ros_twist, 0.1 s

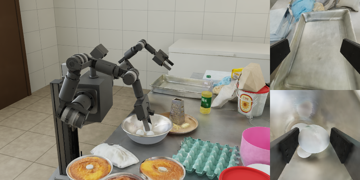R 475 -300 102, 27 -1 -96, -2 -100 0, 50. L 526 614 193, 78 -2 -62, -14 -98 -15, 86. Base. Head 0 44. Camera 660 -1646 806, -18 92 -34, 98 19 0

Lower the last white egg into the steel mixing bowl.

right_twist: {linear: {x: 0.000, y: -0.002, z: -0.063}, angular: {x: -0.02, y: -0.02, z: -0.02}}
right_gripper: {position: 0.047}
left_twist: {linear: {x: 0.000, y: 0.000, z: 0.000}, angular: {x: 0.00, y: 0.00, z: 0.00}}
left_gripper: {position: 0.086}
cmd_vel: {linear: {x: 0.000, y: 0.000}, angular: {z: 0.00}}
head: {pan: 0.00, tilt: 0.00}
